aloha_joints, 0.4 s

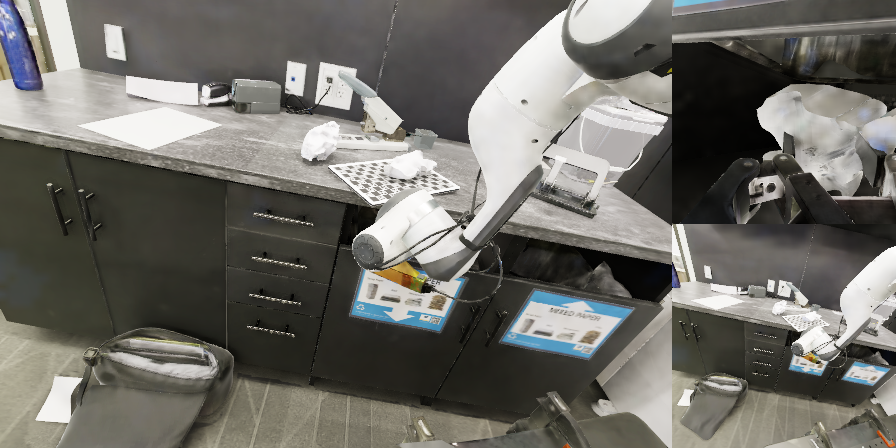R joints -5 53 12 -107 -123 111 148, 692 -91 -104, 63 -72 -30, 72 68 -13, 50. Camera 28 361 347, 81 -25 -53, -19 -97 17
[-0.081, 0.926, 0.211, -1.864, -2.143, 1.933, 2.591, 0.56]

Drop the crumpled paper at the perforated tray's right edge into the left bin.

[-0.098, 1.026, 0.205, -1.742, -2.278, 1.964, 2.625, 0.12]
